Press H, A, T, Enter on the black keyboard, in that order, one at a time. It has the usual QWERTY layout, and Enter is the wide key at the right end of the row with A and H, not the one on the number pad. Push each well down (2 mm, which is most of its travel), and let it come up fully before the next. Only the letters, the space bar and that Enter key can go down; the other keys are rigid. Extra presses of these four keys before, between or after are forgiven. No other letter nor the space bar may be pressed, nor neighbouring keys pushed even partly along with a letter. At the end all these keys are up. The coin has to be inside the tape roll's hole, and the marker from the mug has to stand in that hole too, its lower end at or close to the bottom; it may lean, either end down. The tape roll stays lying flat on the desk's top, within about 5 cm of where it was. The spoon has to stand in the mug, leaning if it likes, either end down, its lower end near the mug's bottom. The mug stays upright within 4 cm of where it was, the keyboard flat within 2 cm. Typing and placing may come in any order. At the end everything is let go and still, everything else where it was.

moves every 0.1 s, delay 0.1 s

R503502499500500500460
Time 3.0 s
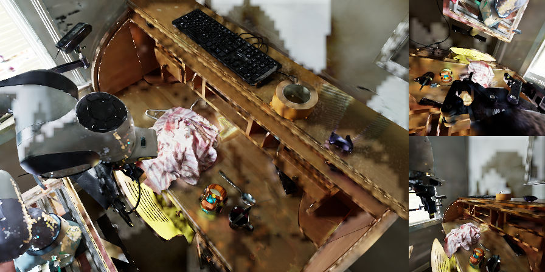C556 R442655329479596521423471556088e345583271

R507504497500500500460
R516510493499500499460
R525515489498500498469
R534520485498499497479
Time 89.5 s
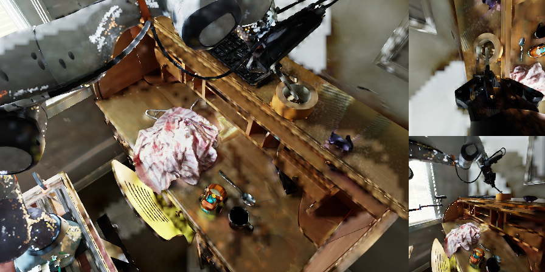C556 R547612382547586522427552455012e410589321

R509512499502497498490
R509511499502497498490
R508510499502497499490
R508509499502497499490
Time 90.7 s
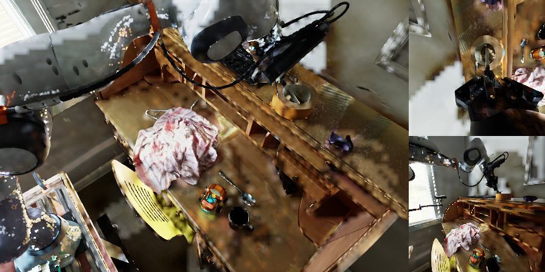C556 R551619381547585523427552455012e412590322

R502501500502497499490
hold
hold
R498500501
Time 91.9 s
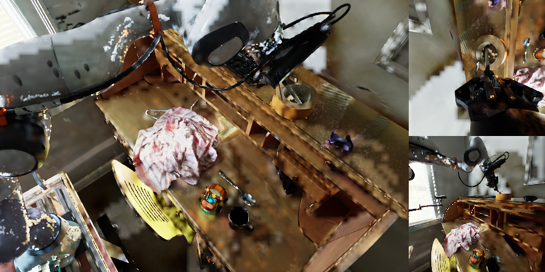C556 R551619381547584526429554454012e412590321

R500500500500500500524
R500500500500500500515
R501501500500500500506
hold
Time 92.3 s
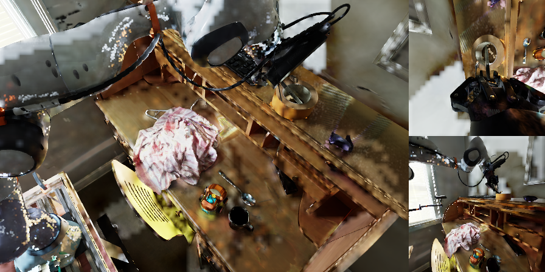C556 R551619381547584526429554454037e411590321

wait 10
R499498501
R497496501
R493491501
R489485501
R480481498499501500500
R473480495
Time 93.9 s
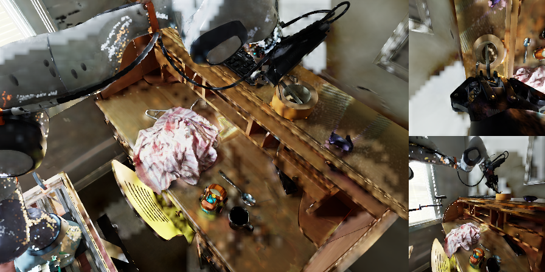C556 R551617381548584527430554454037e410589320

R462488487495501502500
R455496479493501503500
R451507471492502504500
R450514467492502504500
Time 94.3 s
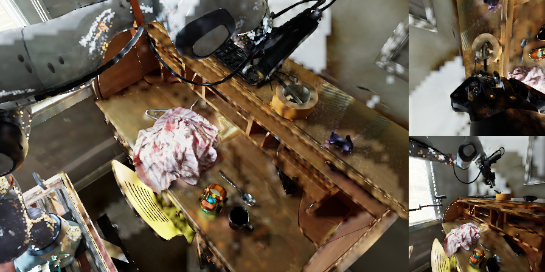C556 R543613379548584525432554451037e404585317

R453518466492503504500
R455522465492503503500
R457525466492503502500
R461526468493503502500
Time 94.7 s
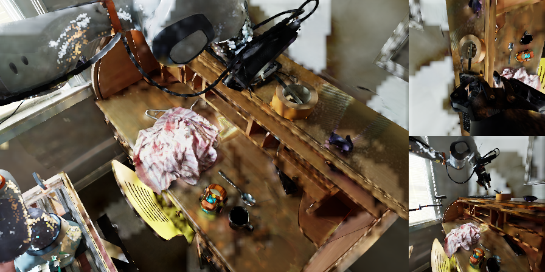C556 R532617371545587518430547446037e394580311

R466531471492503501500
R470536474492503501500
R476534478492503501500
R482537484492503501500
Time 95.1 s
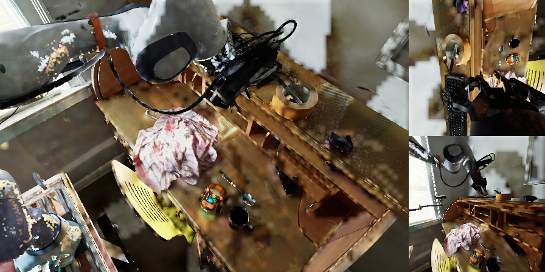C556 R523627363543590511430541442037e387577306

R488539487492503500500
R493540489492503500500
R496542491492503500500
R499543492491503500500
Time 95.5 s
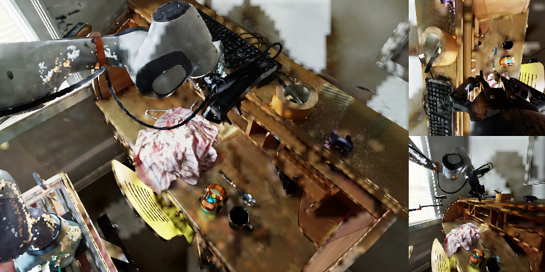C556 R520640360541591504429534438037e385576305

R503544494491503500500
R505532496493503499500
R507532497493503499500
R508534496492503499500
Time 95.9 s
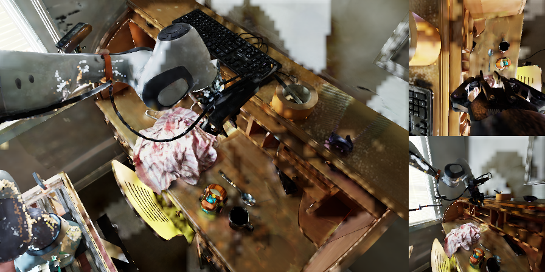C556 R518653359539592497429528435037e387577307

R508540496491503500500
R508530497494503499500
R509532498493503499500
R509534497492503499500
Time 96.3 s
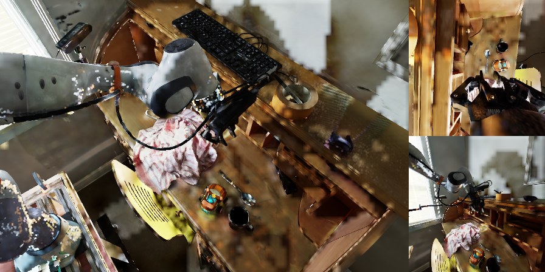C556 R518664358538592491429522433037e391578310

R509540496491503499500
R509530497493503498500
R509532498493503498500
R509534497493503498500
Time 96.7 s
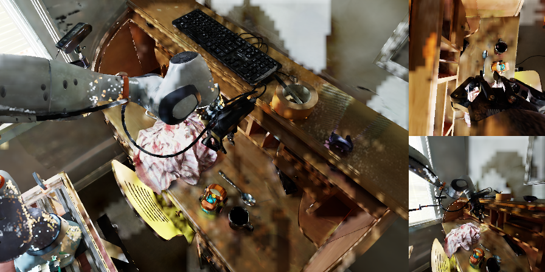C556 R519676357536592484430516431037e395580313

R509540497492502499500
R509530497493502498500
R511532498493503498500
R512534498493503498500
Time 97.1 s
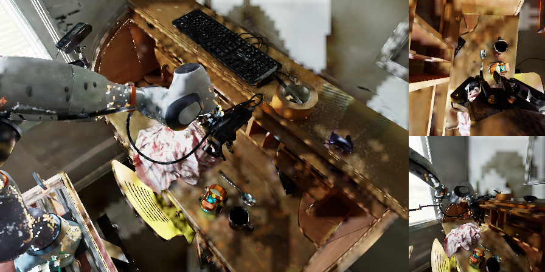C556 R519687356535591478430510429037e400583317

R513539498493503498500
R514529499494503497500
R516531500494502497500
R517532500494502497500
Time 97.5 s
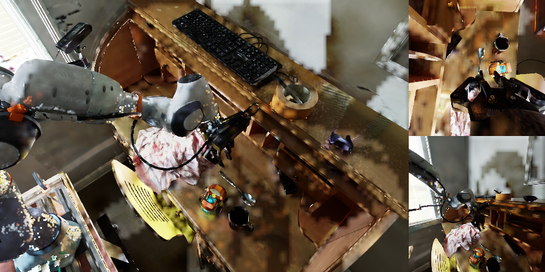C556 R518699356534590474430505429037e404586321

R518537501494502496500
R518528500495503496500
R519531501495503496500
R520530502496503496500
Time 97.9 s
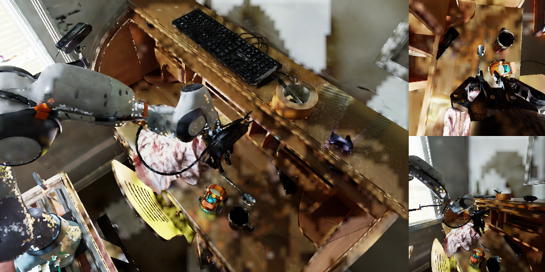C556 R519710357533590471430502428037e409591326

R520530502496502496500
R519525501496502496500
R519521501496502495500
R518516501496502495500
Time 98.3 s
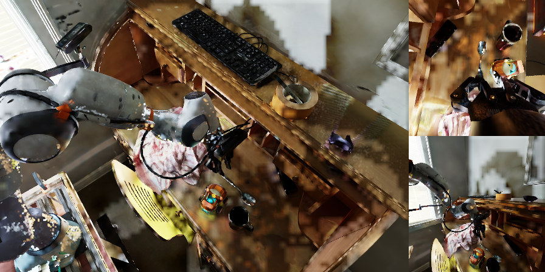C556 R520720357532590469430500428037e414595330

R517513501496502495500
R517510501496502495500
R517508500497502495500
R516506500497502495500
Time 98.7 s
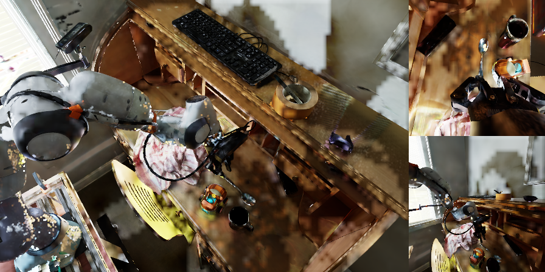C556 R521725358532589468430499428037e416599332

R516505499497502495500
R515505499497502495500
R515506500497502495500
R515504500497502495500
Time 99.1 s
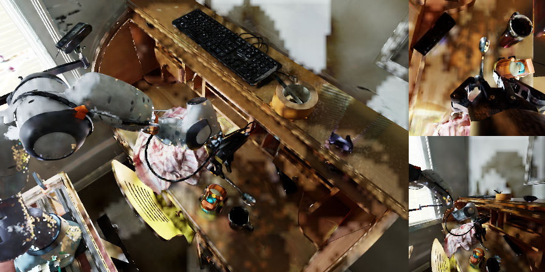C556 R521728358532589467430499428037e417600333

R515501500497502495500
R514498499498502495500
R514497499498502495500
R514496498498502495500
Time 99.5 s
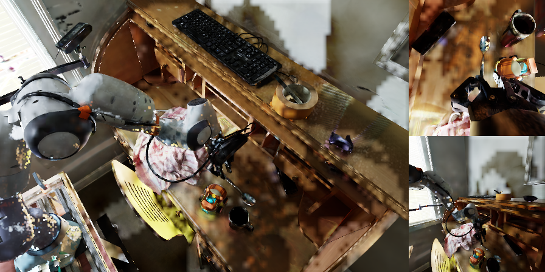C556 R521729358532589467430498428037e418602334

R513496498498502495500
R511497499498502496500
R507499500
R504500500
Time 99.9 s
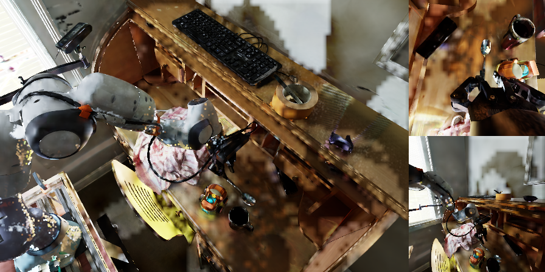C556 R524728358535587465429500429037e418602335

hold
hold
R499499498
R498499498
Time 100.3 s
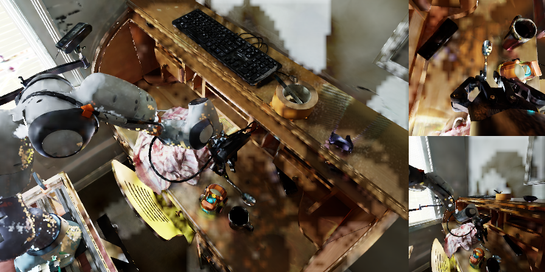C556 R525729358536586465429501430037e419603336

R498499499
R498499499
R498499499
R498499500
R498499500
R498499500
hold
R499502500500500501493
R499505500500501501493
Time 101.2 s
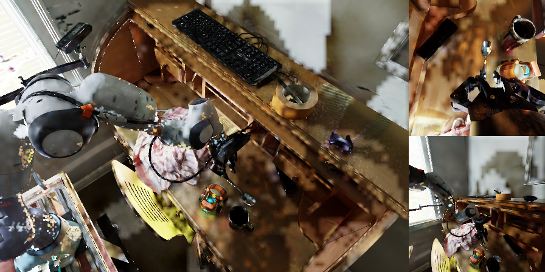C556 R525729358535586464429500430036e419603336

R499512501500501501495
R500519502501502500500
R500525502501503500500
R502527503501503500500
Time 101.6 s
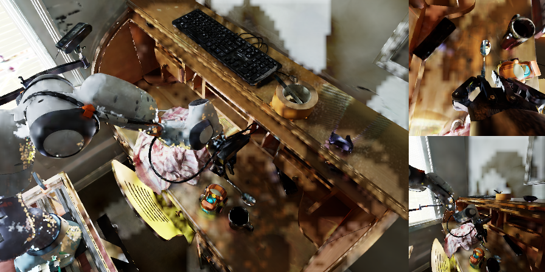C556 R524731357534586463428499431029e419604336

R504523504
R505520505501502500500
R505518505
R505516505502502499500
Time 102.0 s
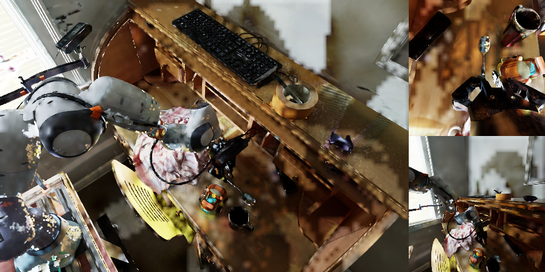C556 R524736357533586461426498433029e421607338

R504516505502502499500
R504514505
R504514505
R504514505502501500500
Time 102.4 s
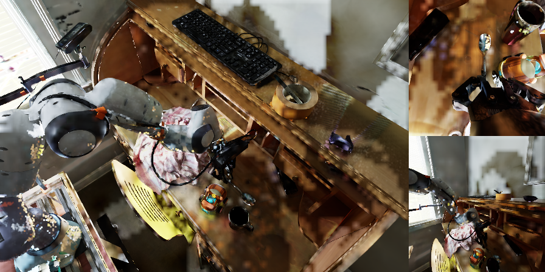C556 R524739357533586461425498434029e422609339

R504512505
R504510505
R504508505
R503507504503501500500
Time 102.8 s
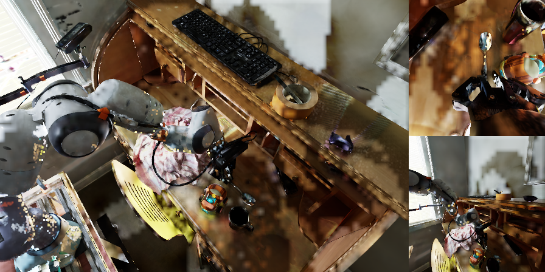C556 R524741357533586460425498434029e423611340

R502506504
R502505502
R501503501
hold
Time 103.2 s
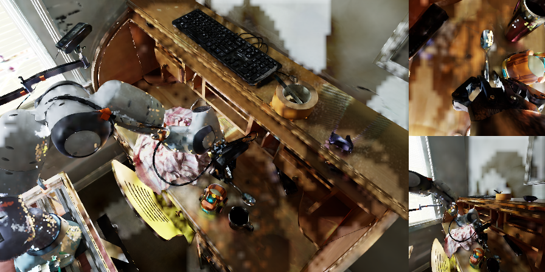C556 R525742358533586462424500435029e423612340

hold
hold
hold
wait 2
R499499500500500500471
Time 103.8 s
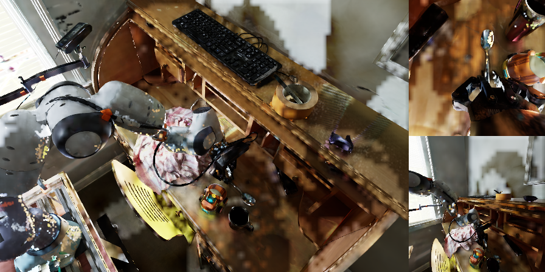C556 R525742358533587462424500435029e424612340

R499499500500500500471
R499499500500500500474
R499499500500500500484
R499499500500500500488
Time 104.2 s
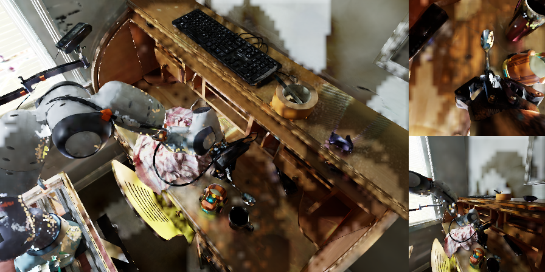C556 R525742358533587462424500435013e423612340

R499499500500500500488
R499499500500500500488
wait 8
R499497500
R499495500
R499485499
R498476497
R497462494
R494451491500500502490
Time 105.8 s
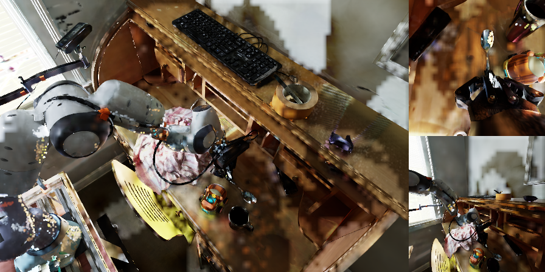C556 R526739359534587463424502435013e423610339

R491440484502499505490
R488434479505499508490
R486430471509498512490
R484428465512498515490
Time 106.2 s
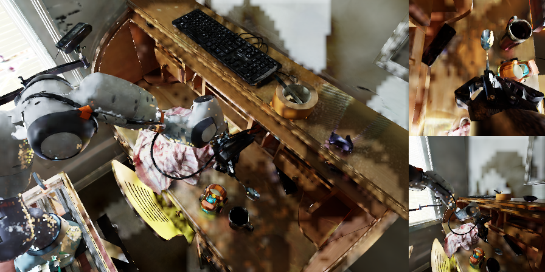C556 R527723357531589466424502435013e418601333

R483428462514497516490
R483429462516497517490
R483437466517496518490
R484446470518496518490
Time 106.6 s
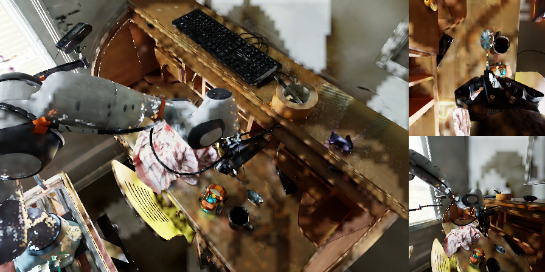C556 R525701346517597481423501436013e412590319

R489462475519496518490
R495475478519496518490
R499487481520495518490
R503493482520495519490
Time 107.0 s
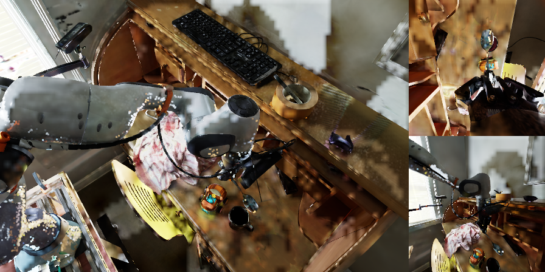C556 R520688337499600501424500435013e410586310

R507497484521496519490
R511500484521496519490
R512503490515496513490
R513503491514496512490
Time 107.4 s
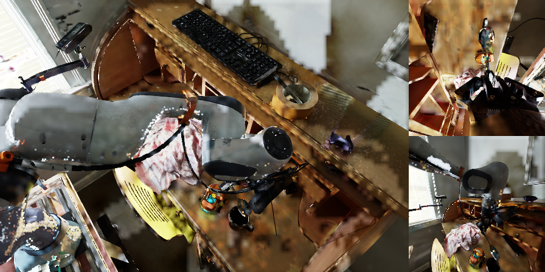C556 R519685330481596521425499433013e416590306

R511502494513496512490
R510500494513496512490
R511501495510497508490
R511502494509498507490
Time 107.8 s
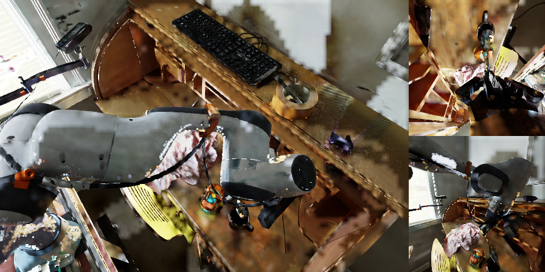C556 R520684327470590531427499432013e423595303

R508502495509497507490
R507500494510497508490
R507501494509497507490
R508502493508498506490
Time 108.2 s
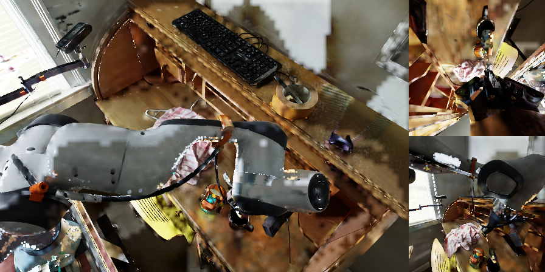C556 R520683326464585538427499431013e428600300

R508503494507498506490
R507503497506498504490
R507504498504498503490
R506504500503498502490
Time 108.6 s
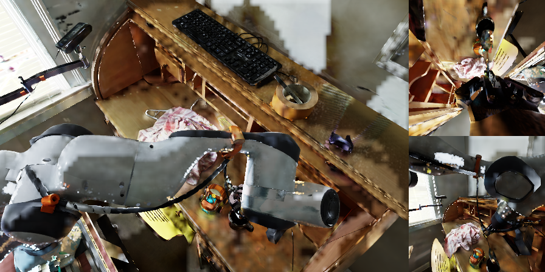C556 R521683324460581542427500431013e432604298

R504503500502498501490
R504503500502498501490
R503503500
R503504499
